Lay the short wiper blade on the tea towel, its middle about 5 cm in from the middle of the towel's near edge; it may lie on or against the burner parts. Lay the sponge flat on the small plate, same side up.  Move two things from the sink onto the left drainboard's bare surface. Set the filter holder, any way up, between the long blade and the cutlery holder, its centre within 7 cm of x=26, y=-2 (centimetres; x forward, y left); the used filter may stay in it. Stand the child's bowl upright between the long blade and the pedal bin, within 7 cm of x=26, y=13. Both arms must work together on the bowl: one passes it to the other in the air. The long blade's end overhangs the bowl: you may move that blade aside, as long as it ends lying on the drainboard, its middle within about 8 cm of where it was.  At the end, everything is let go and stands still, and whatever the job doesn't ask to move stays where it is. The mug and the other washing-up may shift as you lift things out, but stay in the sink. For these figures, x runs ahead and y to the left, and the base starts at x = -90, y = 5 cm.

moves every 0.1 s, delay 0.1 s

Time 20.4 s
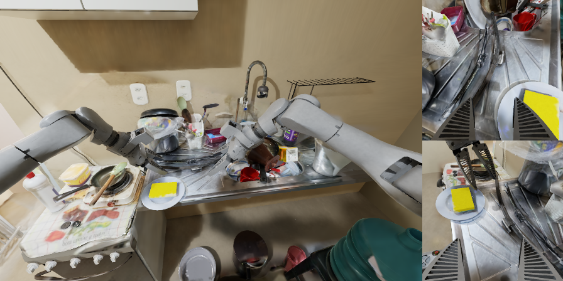C533 R504616374438576519525496597109e602574295 L450625381544583534542514410070e387551274 E500533

R569499512498520503505 L568487531497502504486
R567501510498520503506 L567490529496502504479e545481562
R566501510498520503500 L567493527496502504487e552474558
R555503506498517502500 L555498529498500503487
R544503504498513502500 L547510525499498502494
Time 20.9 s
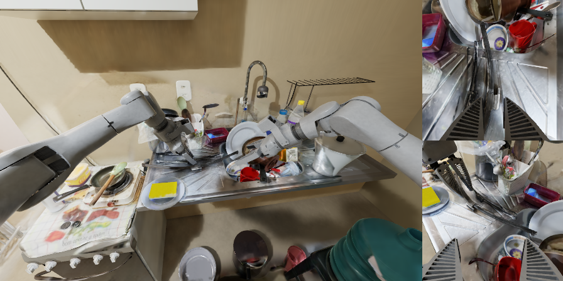C533 R537612383444572541557498582117e615576280 L482626393537589524537510407036e407548303 E500533

R522503499498507502500 L533525518499496502495
R507504497498502501500 L524532512500495502500
R500502497e505494499 L512522505500496501500
R499499498e505493499 L504511498e504500502
R501495501 L498504499e499496501
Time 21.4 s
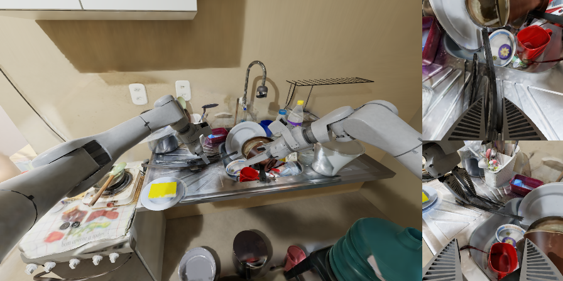C533 R545614383446572544564501577117e618576275 L496634400534590526541511409030e422550312 E500533

R499495501 L496501501
R499496500 L496502500
R499498500 L497503499
L498502499
hold
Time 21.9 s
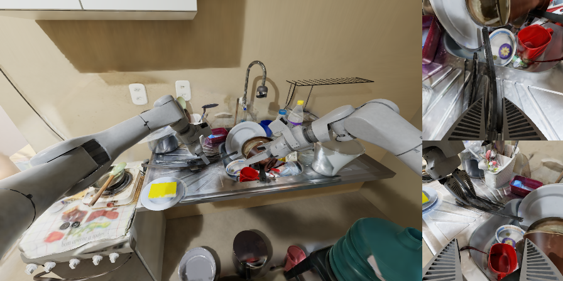C533 R545613383446572544564501577117e618575275 L495635400533591526541511410030e422549312 E500533

hold
hold
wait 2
L499506501
L499512501
L502513501
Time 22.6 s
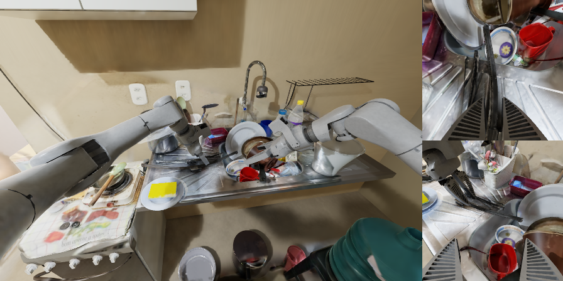C533 R545613383446571545564501577117e618575275 L494636401533591526542511410030e422550312 E500533

L506511502
L506507502
L506504502
L505502502
L504501502
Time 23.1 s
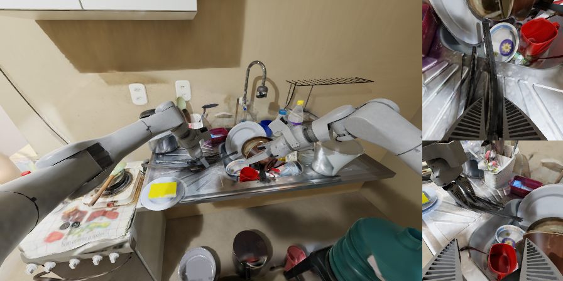C533 R545613383446572545564501577117e618575275 L495641401533591526542510410030e423552312 E500533

L503500501501500500493
L503500501501500500493
L503499501500501500473
L502499501500501500476
L502499501500500500484
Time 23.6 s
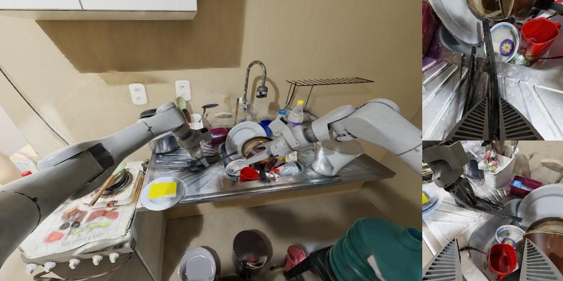C533 R545613383446572544564501577117e618575275 L495642401533591526542510410016e424552312 E500533

L502499500500500500484
L501499500500500500484
hold
hold
L492493495
L485487490
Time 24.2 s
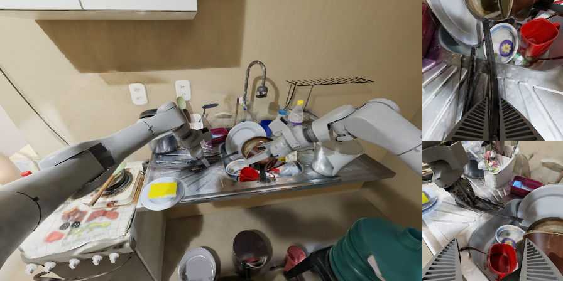C533 R545613383446572544564501577117e618575275 L495641401533591526542510410016e423552312 E500533

L477491485
L474499481
L476505482
L480507484499501500490
L486508488
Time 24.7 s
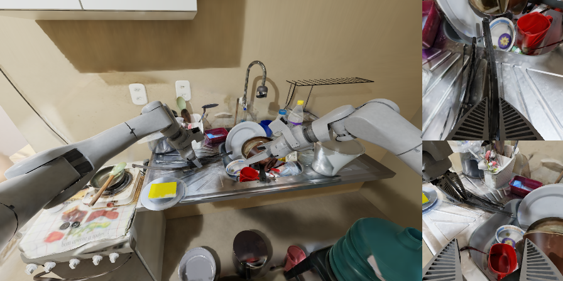C533 R545613383446572544564501577117e618575275 L485638395533591527542511410016e413552307 E500533

L491508491
L496506494
L499504496
L501501498500500500514
L501500499500500499512
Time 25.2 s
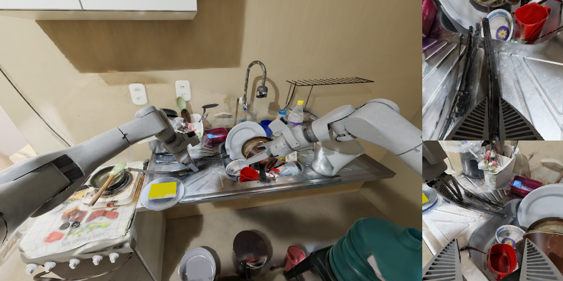C533 R545613383446572544564501577117e618575275 L482641392533591526541511410016e410553304 E500533

L500500499500500499511
L500501499
L501501499
hold
hold
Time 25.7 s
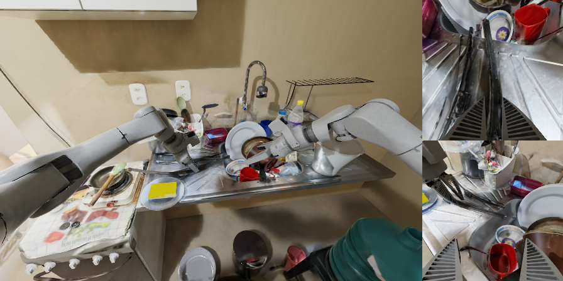C533 R545613383446572544564501577117e618575275 L482641392533591526542511410026e409553303 E500533

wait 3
L496489497
L492479494
L487474501501504503505
L484476509502508506505
L484481524505513509511
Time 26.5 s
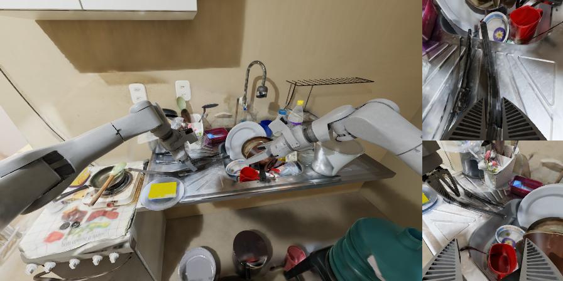C533 R545613383446572544564501577117e618575275 L479635390532591524537511408028e408549304 E500533

L485487532506517511509
L491496532505514508508e519474517
L496503531503509505505e521481516
L498499522503504502500
L502496509
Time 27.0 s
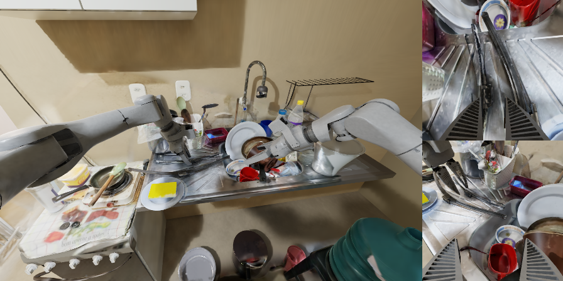C533 R545613383446572544564501577117e618575275 L473635402525594523516520403040e413539310 E500533

L501498502
L500498501
L500498501
L500498502
L499499501
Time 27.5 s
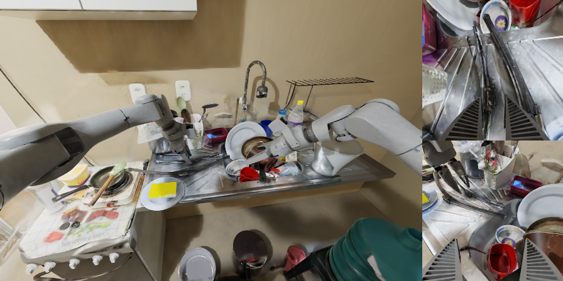C533 R545613383446572544564501577117e618575275 L473635403525594524514521403040e414539310 E500533

hold
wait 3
L501504502
L503509503500499501500
L505513503
L505515501
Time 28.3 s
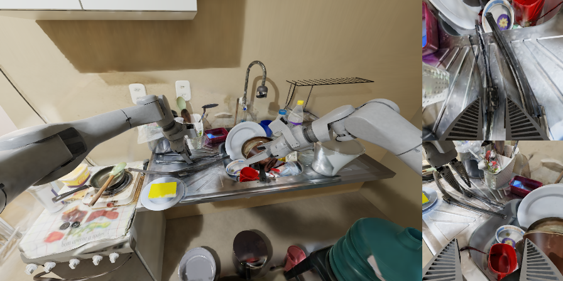C533 R545613383446572544564501577117e618575275 L474636405524594525515522404040e415539311 E500533

L503512501
L504509499e506496503
L503506499e504494503
L502499502
L501500501499500499495
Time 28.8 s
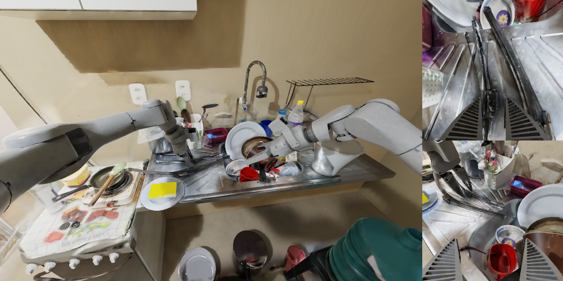C533 R545613383446572544564501577117e618575275 L474641405523594525515522404040e418539312 E500533

L502501499499500499495
L503501498499500499460
L503501497499501500464
L503501497499501500479
L503501498500500500479
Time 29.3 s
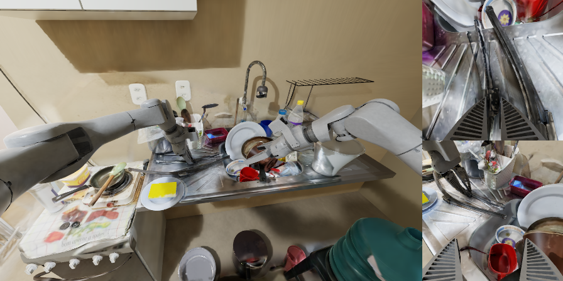C533 R545613383446572544564501577117e618575275 L474640406524594525516521404021e418539312 E500533

L502501498500500500479
hold
hold
hold
L497489491506495499490
L496477482511491498490
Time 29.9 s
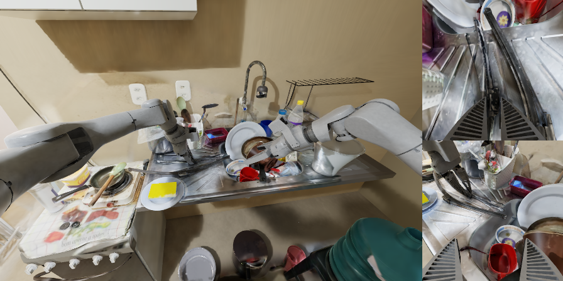C533 R545613383446572544564501577117e618575275 L476640405524593526516523404021e416539311 E500533

L489470473515488498490
L485469470517486498490
L470479470512490499490
L456490471507495500490
L439495480503499501490
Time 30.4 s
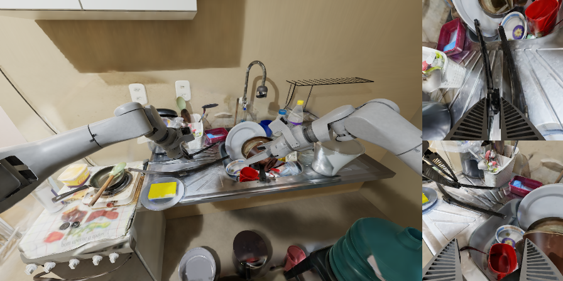C533 R545613383446572544564501577117e618575275 L469624394522583552534543417021e396544293 E500533

L432499483500502501490
L427498487499503500490
L426497488500503500490
L425498485500503501490
L426498482500503501490
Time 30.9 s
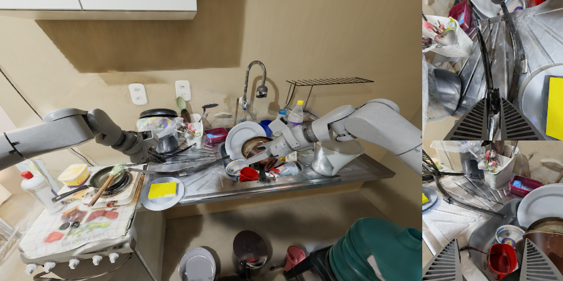C533 R545613383446572544564501577117e618575275 L437623386525582551531544416021e382534269 E500533

L429499477
L427519458497503500490e496521448
L418530439496504501490e493541434
L407532425496504501490e492554422
L398539407496502501490e494560407
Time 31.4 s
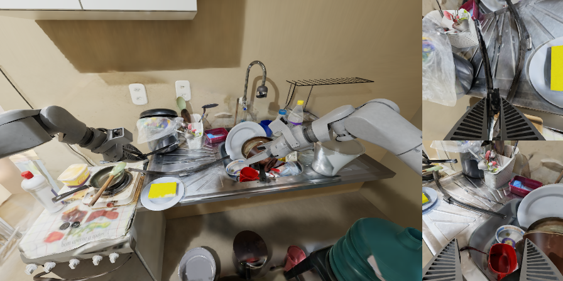C533 R545613383446572544564501577117e618575275 L420616385528579555527548417021e380535254 E500533

L387545392496499502490e498555397
L384551380496497503490e503544391
L391553376496496503490e509530395
L412552382496496503490e513516410
L445546404496498501490e513504437
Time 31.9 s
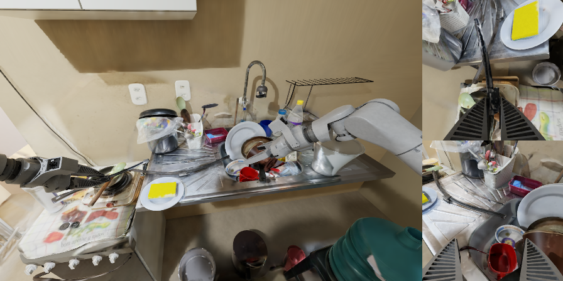C533 R545613383446572544564501577117e618575275 L386624351527578557525551418021e380552223 E500533

L466539436499500501490
L469539452500499503490
L475543468500497504490
L480547478500497505490e504504492
L484544489498496504490e500503503
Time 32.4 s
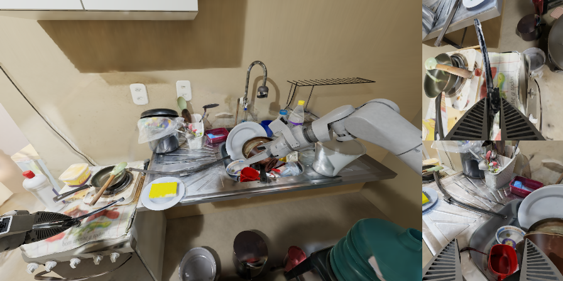C533 R545613383446571544564501577117e618575275 L369646325522580556525551418021e385555206 E500533

L485541495495495503490
L484534507494494502490
L483528514494493501490
L487512513497496501490
L493500509
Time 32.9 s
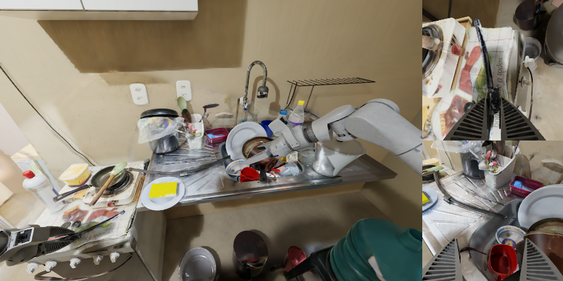C533 R545613383446571544564501577117e618575275 L363665323515585550532543416021e384558212 E500533

L498498504
L499499502
L498499502
L498499502
L499499501
hold
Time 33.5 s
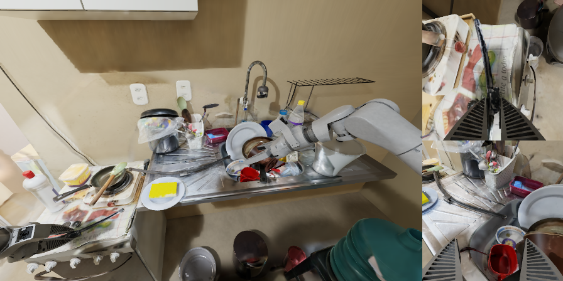C533 R545613383446571544564501577117e618575275 L362665325515585550532544416021e384558214 E500533

hold
L498504501
L497508502
L497509502
L497508503
L498505502
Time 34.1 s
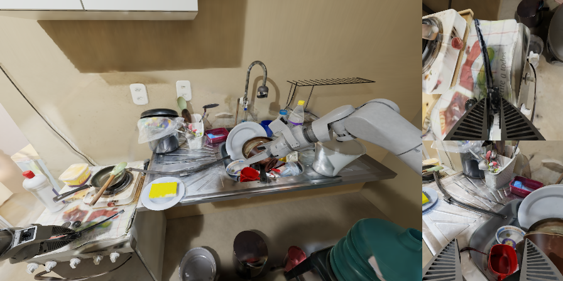C533 R545613383446571544564501577117e618575275 L361668325514585550532544416021e383559216 E500533

L498502502
L500500501501501500516
L500499501501501500516
L500500500500500500515
hold
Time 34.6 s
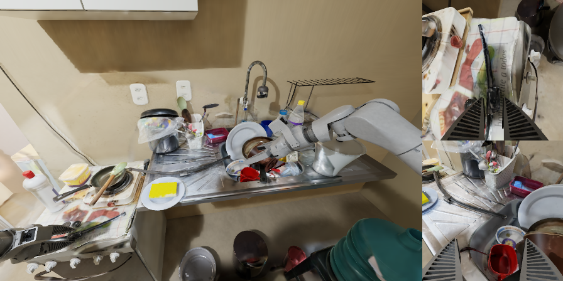C533 R545613383446571544564501577117e618575276 L360669326515585551532544416034e383559217 E500533

hold
hold
hold
R506500502500494492492 L498488492
R512500503500488484492 L496475486
R520487511503484479482 L498468480499502499500
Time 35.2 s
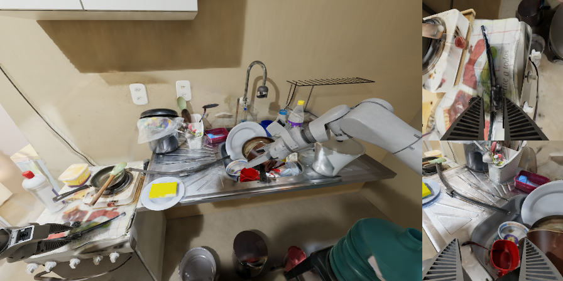C533 R546617381449577539559498581111e618572278 L359665325514585551531545416035e383558215 E500533

R522482514504482477487 L500464479499504499500
R521480516504482477481 L506454486500509498500
R519480516504481477487 L511447492501511497500
R516482513503480477480 L524453509507507496500
R515484512503481477487 L538464522511502495500e504491483
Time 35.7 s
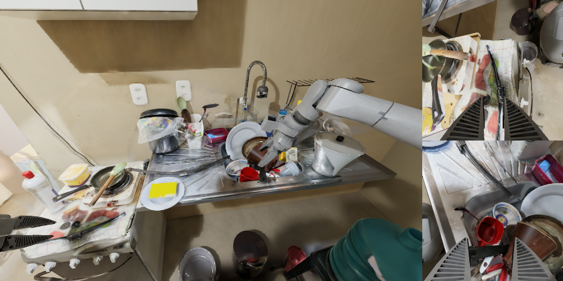C533 R557616384474593527524479595077e617556291 L360641320521583551524546415035e383551208 E500533

R515486512503481477481e491466521 L546471529514498493500e507498479
R514489510502480477488e493460519 L547478528514496493500
R517482515503480476481 L547479530514495493500
R516481516503480476487 L546477532514495493500
R515487516502479478483 L538479528513496494500
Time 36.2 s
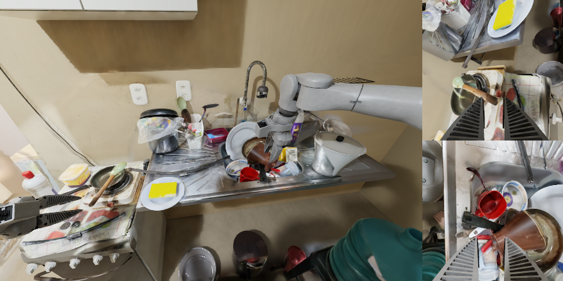C533 R567616386506597523481478596044e613541301 L383627336527566570532563429035e387553199 E500533

R516491518501478480490 L531482523511497495500
R515505518497480487494 L516489513506498497500
R513515520494482494500 L505495505
R508513513496490497500e493493506
R502508502498497499500e496492503
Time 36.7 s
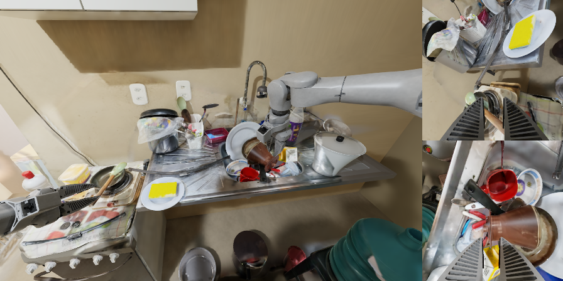C533 R576619394521595525447490584029e609532305 L393622343528556578538569438035e391558197 E500533

R496495503
R497496502
R497498501
R497499501
R498499501
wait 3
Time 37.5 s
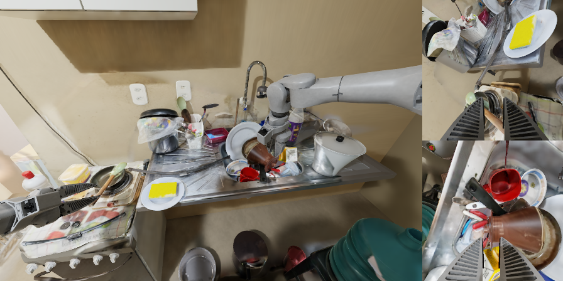C533 R576619394521595524446491584029e608531306 L393622343528555579538569438035e391558197 E500533

hold
R500507502501500500495
R500514503501500501495
R502519502
R505520502e498496501
R505518502e498492502
R503509505
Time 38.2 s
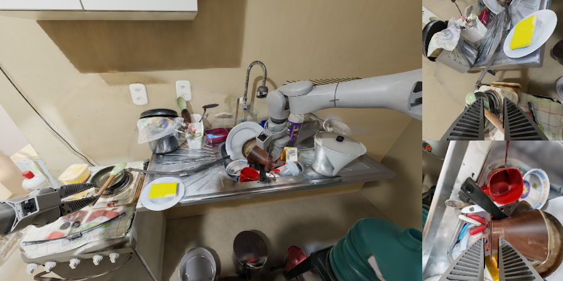C533 R576627396520595525446489584024e607532306 L393622343528555579538569438035e391558197 E500533

R502506503
R503507499
R503506497500500500475e500491500
R503503497500500500475e500488500
R501494502501500500494
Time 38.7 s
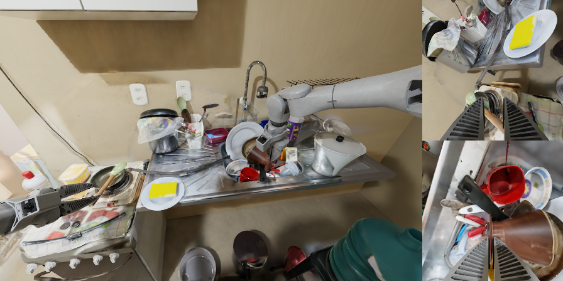C533 R576629396519595525446489583005e606530307 L393622343528555579538569438035e391558197 E500533

R501497501
R503502499
R503502499
R503502498
R503502498
R502502499
hold
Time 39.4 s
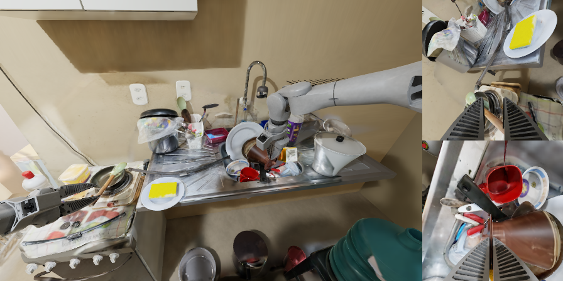C533 R576628397519595526446488583003e608528306 L393622343528555579538569438035e391558197 E500533

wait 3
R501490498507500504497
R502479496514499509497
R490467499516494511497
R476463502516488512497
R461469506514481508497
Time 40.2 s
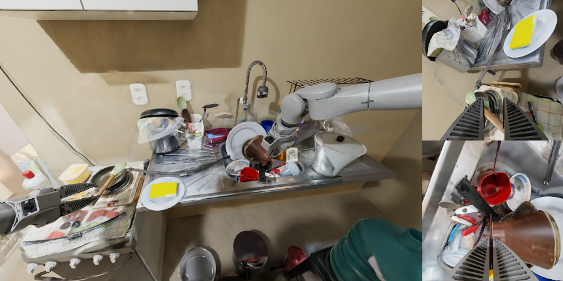C533 R572621395505591542444468576003e618526296 L393622343528555579538569438035e391558197 E500533

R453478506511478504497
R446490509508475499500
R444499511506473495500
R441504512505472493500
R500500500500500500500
